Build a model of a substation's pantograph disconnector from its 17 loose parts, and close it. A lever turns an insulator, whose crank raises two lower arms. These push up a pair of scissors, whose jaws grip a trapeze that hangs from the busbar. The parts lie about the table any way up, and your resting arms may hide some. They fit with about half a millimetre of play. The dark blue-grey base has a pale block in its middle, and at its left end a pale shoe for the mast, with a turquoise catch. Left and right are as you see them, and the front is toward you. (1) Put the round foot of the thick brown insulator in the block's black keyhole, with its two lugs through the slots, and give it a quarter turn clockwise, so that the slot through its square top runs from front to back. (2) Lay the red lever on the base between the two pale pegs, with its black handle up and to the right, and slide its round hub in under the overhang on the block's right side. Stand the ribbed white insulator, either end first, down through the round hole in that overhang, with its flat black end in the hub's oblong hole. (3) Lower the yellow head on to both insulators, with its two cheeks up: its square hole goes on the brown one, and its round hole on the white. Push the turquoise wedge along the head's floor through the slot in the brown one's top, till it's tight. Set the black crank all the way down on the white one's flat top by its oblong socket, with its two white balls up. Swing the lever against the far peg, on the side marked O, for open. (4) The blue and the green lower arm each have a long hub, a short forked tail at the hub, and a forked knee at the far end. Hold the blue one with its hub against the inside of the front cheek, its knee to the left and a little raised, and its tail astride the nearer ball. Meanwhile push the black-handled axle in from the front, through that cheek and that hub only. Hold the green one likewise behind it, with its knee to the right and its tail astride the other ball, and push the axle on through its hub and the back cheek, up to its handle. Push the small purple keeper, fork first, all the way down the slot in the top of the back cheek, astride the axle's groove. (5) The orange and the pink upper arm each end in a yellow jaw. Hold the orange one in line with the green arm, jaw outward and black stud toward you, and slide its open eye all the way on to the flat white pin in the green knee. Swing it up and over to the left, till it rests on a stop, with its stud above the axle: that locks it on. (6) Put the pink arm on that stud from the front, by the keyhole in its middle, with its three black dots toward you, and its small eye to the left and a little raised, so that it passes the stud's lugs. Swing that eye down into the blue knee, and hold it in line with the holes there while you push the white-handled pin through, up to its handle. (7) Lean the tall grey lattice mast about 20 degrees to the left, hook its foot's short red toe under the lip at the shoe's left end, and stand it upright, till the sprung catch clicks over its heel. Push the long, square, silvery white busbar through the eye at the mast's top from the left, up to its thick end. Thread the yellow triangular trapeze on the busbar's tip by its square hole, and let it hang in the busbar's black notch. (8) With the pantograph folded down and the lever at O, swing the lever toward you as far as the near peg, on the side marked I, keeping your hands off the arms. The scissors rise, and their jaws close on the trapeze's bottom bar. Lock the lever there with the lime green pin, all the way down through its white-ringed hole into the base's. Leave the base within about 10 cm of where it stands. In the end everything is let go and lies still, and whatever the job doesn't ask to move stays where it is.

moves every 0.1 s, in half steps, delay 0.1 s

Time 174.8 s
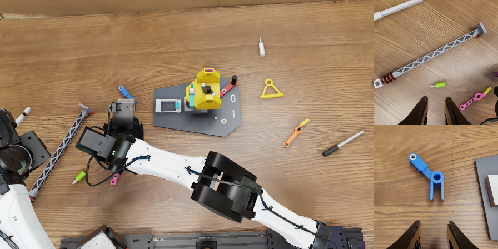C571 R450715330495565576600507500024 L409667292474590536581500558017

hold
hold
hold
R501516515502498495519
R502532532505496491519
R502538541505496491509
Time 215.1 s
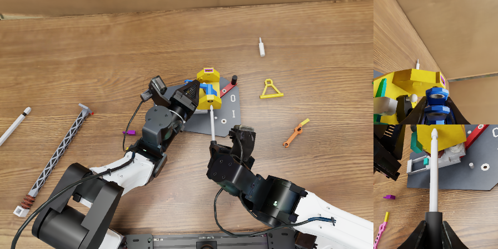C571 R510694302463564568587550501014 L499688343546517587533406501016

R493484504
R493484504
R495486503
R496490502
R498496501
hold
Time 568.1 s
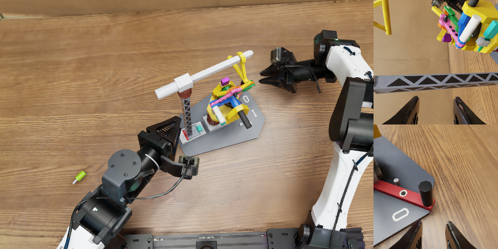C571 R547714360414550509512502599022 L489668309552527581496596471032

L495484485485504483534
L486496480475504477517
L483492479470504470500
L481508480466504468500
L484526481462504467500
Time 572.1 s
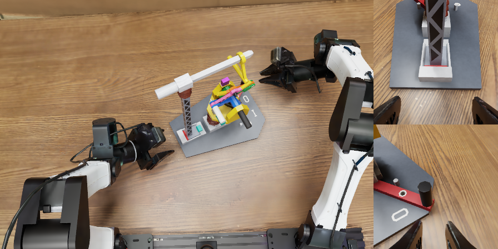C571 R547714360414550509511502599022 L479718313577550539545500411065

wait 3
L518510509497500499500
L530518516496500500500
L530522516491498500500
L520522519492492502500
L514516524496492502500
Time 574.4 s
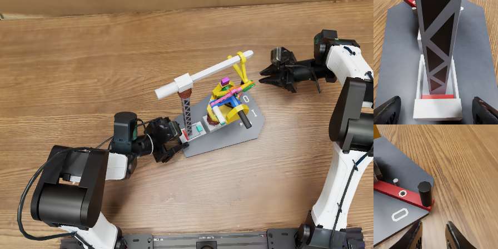C571 R547714360414550509511502599022 L489723319578549538543501410065

L496510491
L498506492
L500504496
hold
hold
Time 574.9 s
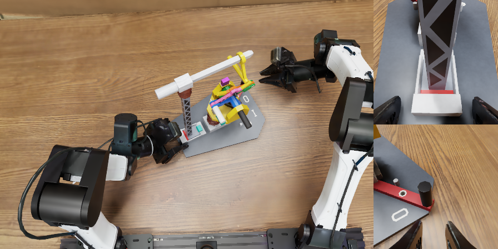C571 R547714360414550509511502599022 L488724318578550538545500410065

hold
hold
L499500498500500500460
L500500500500500500460
L500500500500500500460
L500498500500500500460
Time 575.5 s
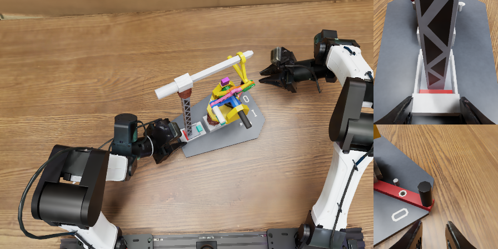C571 R547714360414550509511502599022 L488724318578550538544500410042

L500498500500500500460
L500498500500500500460
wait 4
L494494505504506500490
L486488512509510500490
L486484516511514499490
L482484518513516498490
L481486516512516497490
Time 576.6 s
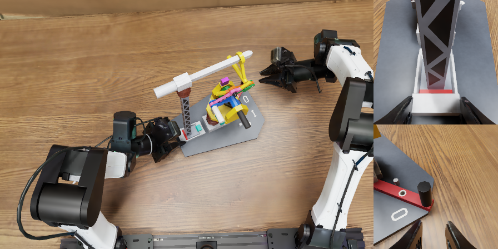C571 R547714360414550509511502599022 L488724319578551536542499409042

L480486519513518496490
L480486519513518496490
L479486521513518496490
L479486521513518496490
L480486523515518495490
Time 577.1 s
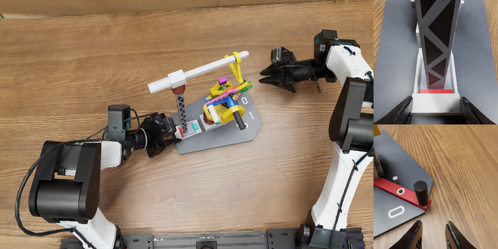C571 R547714360414550509511502599022 L484724321580552529535499406043

L480486523515516495490
L480486523515516495490
L478486524515516495490
L479488526515516495490
L479488526515516495490
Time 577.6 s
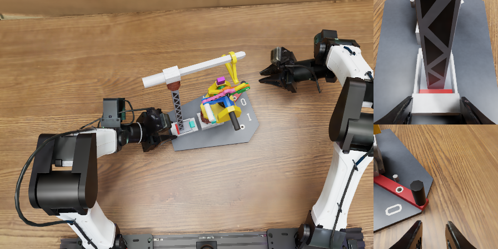C571 R547714360414550509511502599022 L482724324582552524528499404043

L479488526515516495490
L477488527515516495490
L479488526515516495490
L479488526515516495490
L479490526515514495490
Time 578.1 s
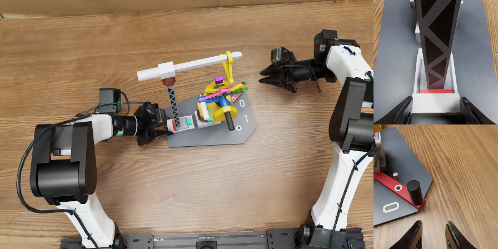C571 R547714360414550509511502599022 L479724327584552517520499402043

L479490526515514495490
L479490526515514495490
L477490527516514497490
L479490526516512497490
L482492522516510497490
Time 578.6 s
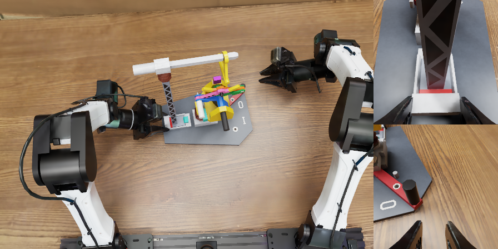C571 R547714360414550509511502599022 L477724329585551510513498401043

L480492523513510496490
L479492526513510496490
L483492524514508497490
L486492520510508497490
L486492518504510498490
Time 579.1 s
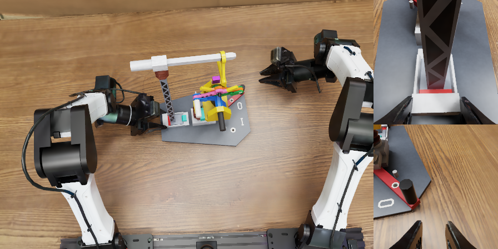C571 R547714360414550509511502599022 L476724331586551506508498400043

L488494517505508497490
L490494512505504496490
L492494506505502496490
L492492506505502496490
L492494506505502496490
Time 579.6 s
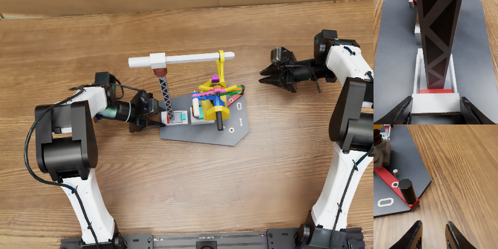C571 R547714360414550509511502599022 L475724333586551503505498400043

L492494506505502496490
L494494505505500496490
L495494504
L495494504
L495494504
L495494504
L495494504
L495494504
L495494504
L495494504
L495494504
L495494504
R512486488504498500524 L495494504
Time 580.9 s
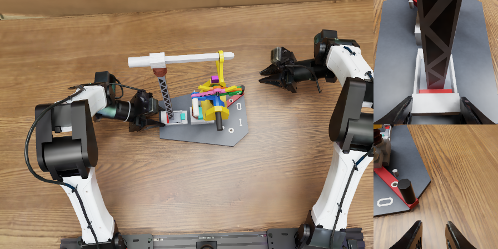C571 R547714360414550509511502599022 L475724333586551502504498400043

R525470474506498499524 L495494504
R514472460506498499511 L495494504
R505482455504498500500 L495494504
R493498454 L495494504
R492508466 L495494504
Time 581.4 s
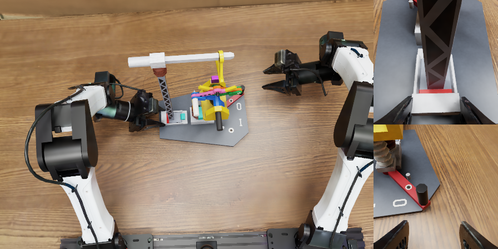C571 R548709355414550509510499600046 L475724333586551502504498400043

R488514479496498500500 L495494504
R485516487 L495494504
R484518490 L495494504
R480520487494498501500 L495494504
R478520486492500502500 L495494504
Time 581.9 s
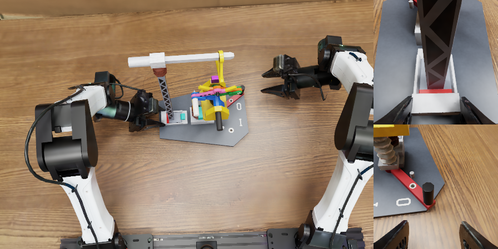C571 R547711354414550510509497600046 L475724333586551502504498400043

R479522488489500501500 L495494504
R480522486487500502500 L495494504
R485518487489500501500 L495494504
R489518487489502501500 L495494504
R493518486489502501500 L495494504
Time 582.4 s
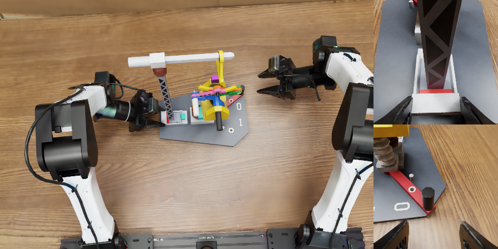C571 R544712354414550509508496600046 L475724333586551502504498400043

R492516484487502502500 L495494504
R493514486489500501500 L495494504
R493514486489500501500 L495494504
R493514490492500502500 L495494504
R496512491494500501500 L495494504
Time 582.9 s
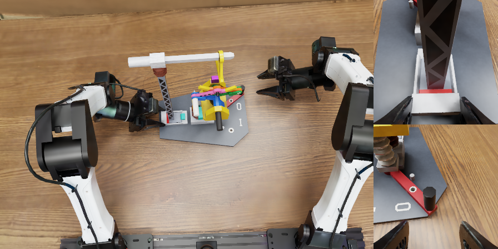C571 R544713353414550508509498600046 L475724333586551502504498400043

R497508495 L495494504
R498506496 L495494504
R499506498 L495494504
R500506500 L495494504
R500506500 L495494504
R500506500 L495494504
R500504500 L495494504
R500504500 L495494504
R500504500 L495494504
R500504500 L495494504
R500504500 L495494504
L495494504
L495494504
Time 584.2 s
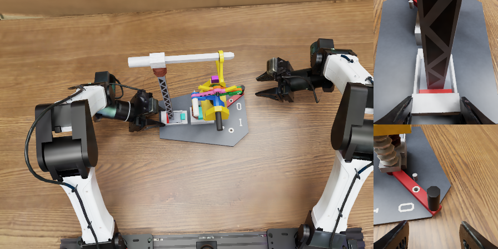C571 R543714352414550507509500600046 L475724333586551502504498400043

L495494504
L495494504
R483510497496502500500 L495494504
R469518495494504501500 L495494504
R465520488489504501500 L495494504
R471516490487504502500 L495494504
R479510499493504499500 L495494504
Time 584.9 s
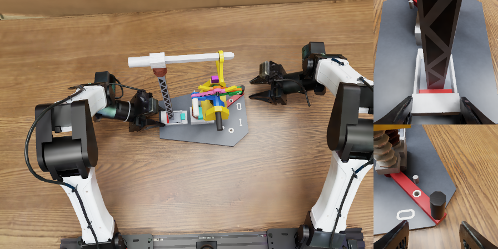C571 R539718351414550506508502600046 L475724333586551502504498400043

R483508502 L495494504
R484510499 L495494504
R488510499 L495494504
R489508501497502499500 L495494504
R489508501500502500500 L495494504
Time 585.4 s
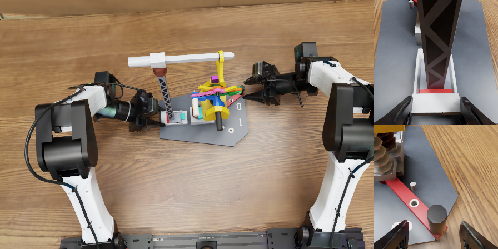C571 R535719352414550507509502600046 L475724333586551502504498400043

R487510502502502499500 L495494504
R488508499 L495494504
R495504498 L495494504
L495494504
L495494504
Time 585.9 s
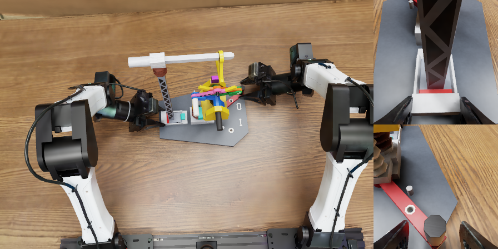C571 R532720353414550507509501600046 L475724333586551502504498400043

L495494504
L495494504
L495494504
L495494504
L495494504
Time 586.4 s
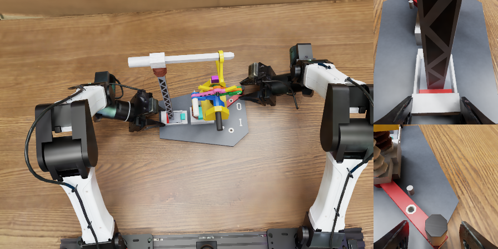C571 R532720352414550507509502600046 L475724333586551502504498400043

L495494504
L495494504
L495494504
R501496502 L495494504
R501496502 L495494504
R501496502500500500460 L495494504
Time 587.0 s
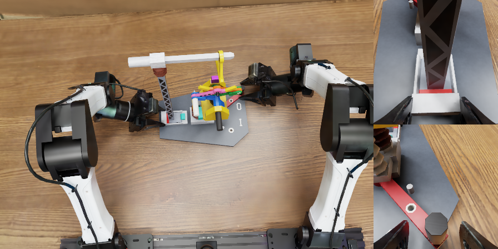C571 R533721352414550507510502600046 L475724333586551502504498400043

R501496502500500500460 L495494504
R501496502502500499478 L495494504
R500496500500498500486 L495494504
R499496498500498500486 L495494504
R499494503503498501486 L495494504
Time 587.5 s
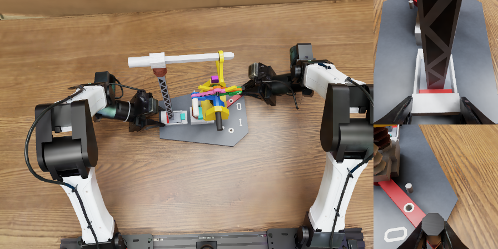C571 R533721353414551508510501600015 L475724333586551502504498400043

R499494503 L495494504
R499496503 L495494504
R499496503 L495494504
R499496503 L495494504
R499496503 L495494504
L495494504
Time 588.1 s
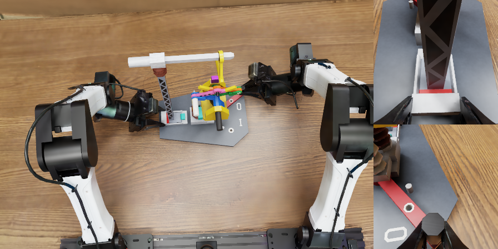C571 R533721353414551507509501600015 L475724333586551502504498400043

L495494504
L495494504
L495494504
L495494504
L495494504
L495494504
L495494504
R496494511505496502490 L495494504
R494490519510492502490 L495494504
R492488524514490502490 L495494504
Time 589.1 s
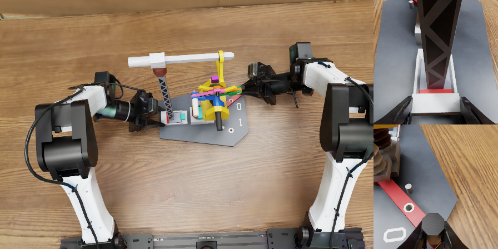C571 R532720353414551506508500600015 L475724333586551502504498400043

R491486527516490501490 L495494504
R492486524514492502490 L495494504
R494490519510492502490 L495494504
R494496514505492502490 L495494504
R492500511501492502490 L495494504
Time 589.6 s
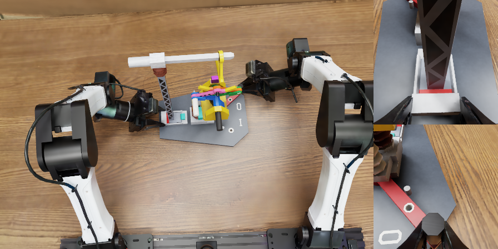C571 R531720354414552502502500600015 L475724333586551502504498400043

R492502506499492503490 L495494504
R495502507 L495494504
R496502506 L495494504
R498502505 L495494504
R498500505 L495494504
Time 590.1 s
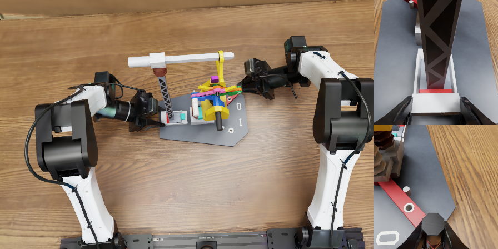C571 R531721355414552498499502600015 L475724333586551502504498400043

R498500505 L495494504
R498500505 L495494504
R497500504 L495494504
L495494504
L495494504
L495494504
L495494504
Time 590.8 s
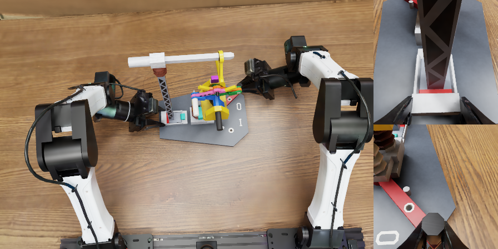C571 R531721355414551498498501600015 L475724333586551502504498400043

L495494504
L495494504
R508504489491512500490 L495494504
R518506478484526499490 L495494504
R524508464480538496490 L497494504
R533512453473548491490 L497494504
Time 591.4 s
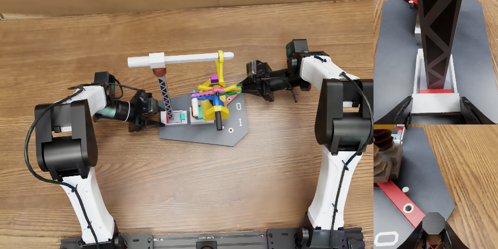C571 R531721354412547506505498600015 L474724333586551502504498400043

R535514445471552490490 L497494504
R537516444471556490490 L497494504
R532518442471556492490 L497494504
R528520439471558492490 L497494504
R526520438472560494490 L497494504
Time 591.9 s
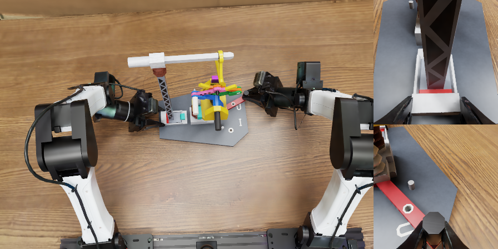C571 R536721348417547529531498595015 L474724333586551502504498400043

R526522438473560495490 L497494504
R524522439474560497490 L497494504
R522522440474562497490 L497494504
R520522441477564498490 L497494504
R520522441478564500490 L497494504
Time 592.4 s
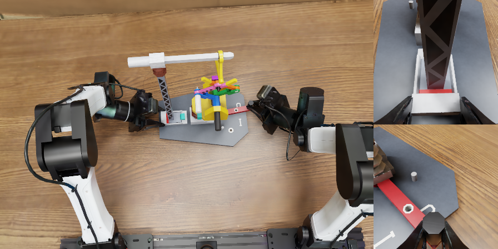C571 R539720339432548555562498578015 L474724333586551502504498400043

R518522442480566501490 L497494504
R517520445483566502490 L497494504
R516518446484566503490 L497494504
R514516446487566504490 L497494504
R510514448490566507490 L497494504
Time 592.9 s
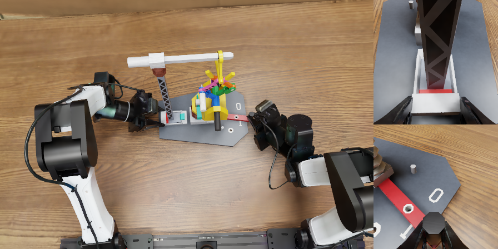C571 R538720332451549572582498557015 L474724333586551502504498400043

R508512449491566509490 L500494504
R508510452491564509490 L502494504
R508506454494560510490 L504494505
R504502462496554511490 L504494505
R499496471499548512490 L504494505
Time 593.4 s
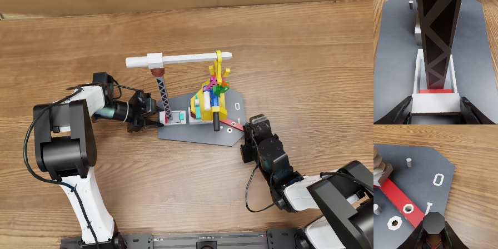C571 R535720323477549584596499526015 L474724333586550503504498400043

R505494482501536511490 L504494503
R502494486501530511490 L504494503
R500494487502528508490 L504494503
R500492487502528508490 L504494503
R501494488501524506490 L504494503
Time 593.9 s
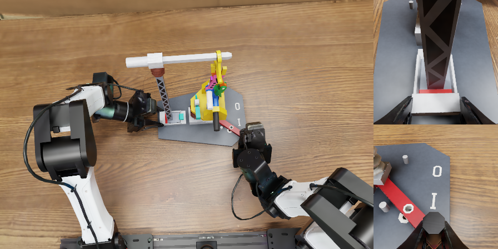C571 R533721320489550586599501513015 L474724333586550503504498400043

R501498488500520504490 L504494503
R501500488500518504490 L504494503
R500504487499518503490 L504494503
R502504490499514503490 L503494501
R505504491499510503490 L503496501
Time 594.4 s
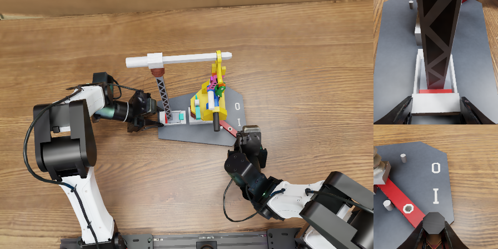C571 R531720318496550587600500504015 L474724333586550503504498400043

R505504493499508503490 L503496501
R506504495501508502490 L503496501
R506504495501506502490 L501496502
R506504495501506502490 L501496502
R506504495 L501496502
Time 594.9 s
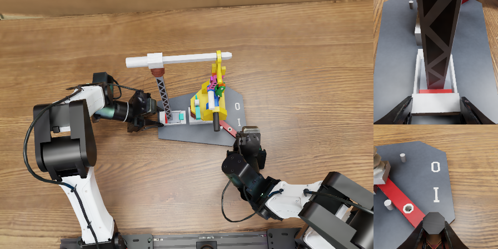C571 R531721318497550587600501502015 L474724333586550503504498400043

R506504495 L501496502
R506504495 L501496502
R506504495 L501496502
R506502495 L501496502
R506502495 L501496502
R506502495 L503496501
R505502497501506502518 L503496501502500499524
R502500499501506502518 L501496502502500499524
R504498498501506502514 L501496502500500500521
R515496499502510499500 L491516495492500511500
R518494500504510500500 L488526495490498516500
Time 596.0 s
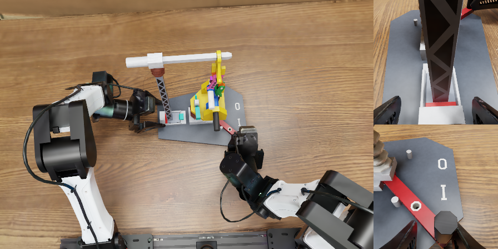C571 R529722318495552585600501505032 L475720334590543505504503400065

R518494500504510500500 L488526493490500516500
R518494500504510500500 L488528490490500516500
R518492500504510500500 L490524494491500513500
R517494498504510500500 L493520495492500511500
R515494499504510500500 L496514495495500507500
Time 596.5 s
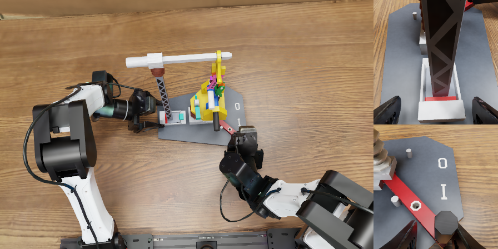C571 R529722317495552585600501505032 L474722334588548504504502400065

R515494499504508500500 L496510497
R516494501504506498500 L499506498
R513496500504506498500 L501504497
R513498498
R511500499
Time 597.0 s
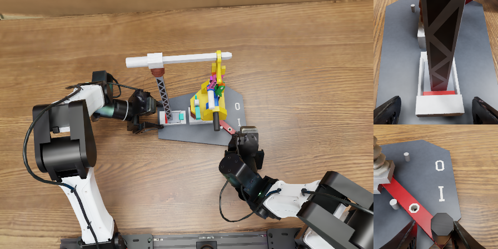C571 R530721318498550586600502501032 L473723334586550503504500400065

R508502498
hold
hold
hold
hold
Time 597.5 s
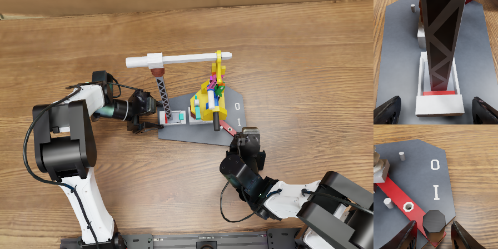C571 R531721317499550586600501501032 L473723334586550503504500400065

R507488488502504504500 L482496504507502501467
R515478472505508506500 L464488509517506503467
R506464453503506510500 L440478514513502505484
R492458439502502513500 L414468515508496507490
R487462455503502516500 L418466515508494507490
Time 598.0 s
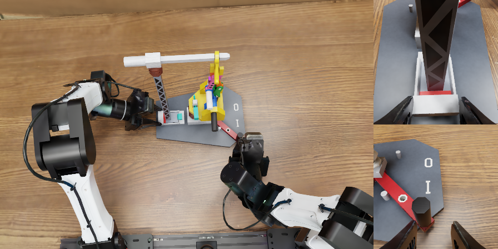C571 R532718311499551586600501501032 L471723333586551500501499400043

R501438462495502516500 L422436487505482511490
R524422457480500510500 L432404457500472513490
R526402476482500518500 L428398444501468515490
R518408496484500521500 L427400447505466515490
R536438500478498509500 L437412457509466509490
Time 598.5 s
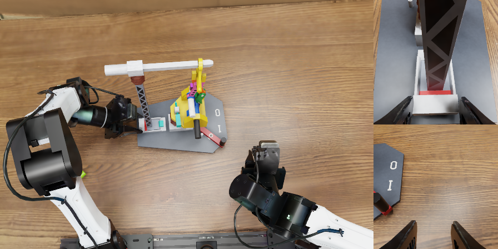C571 R539705302499558582600502499032 L457718324579561504509496400043

R527460500479494503500 L463422474509472500490
R524456504481492503500 L465424475511474499490
R532452507478490500500 L464426471513472498490
R543442510478492500500 L455424462513470498490
R524450508483488502500 L462428472513474498490
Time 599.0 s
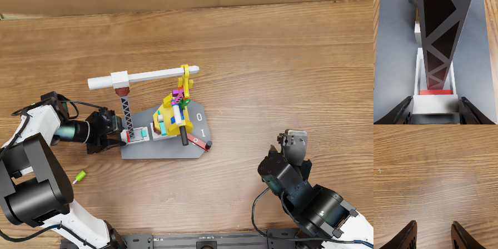C571 R554695303505569572600502490032 L445714313570570513523496403043

R522454509483484502500 L463432474514474497490
R530452512478486500500 L463436469514472497490
R540444518476488501500 L456438461513470500490
R520452517484484503500 L465442475513474500490
R517458516481482503500 L465446475514476502490
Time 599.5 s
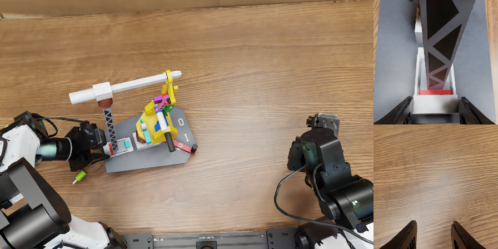C571 R564686305508576565599501486032 L436711304564574520534495406042

R526454516478484504500 L461450470513474503490
R537440526478488504500 L451450459512470505490
R519452524485486505500 L462454472512476505490
R508458521487484506500 L461460470510476506490
R507458514486486507500 L456464466508474507490
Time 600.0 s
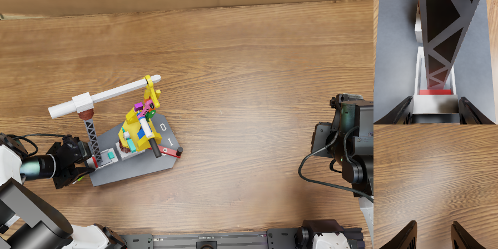C571 R574678307509585552599498485032 L427709295558578525545495411042

R514452520486490507500 L447466455507472510490
R505464520490490507500 L438468450503468514490
R496480515496490506500 L435472449501466515490
R488492508498490505500 L436472451501466515490
R490494507498492505500 L455472471502474513490
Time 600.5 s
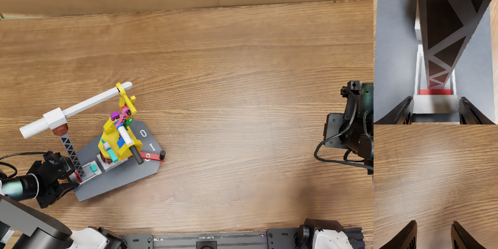C571 R577673308508589545599498487032 L416709284550581531558495419042

R490494507498494505500 L457478476498474514490
R490492507498494505500 L457484476497472517490
R490492507499494507500 L450486471494468519490
R492494506500494504500 L449488469492468520490
R495496504 L455488477491472518490
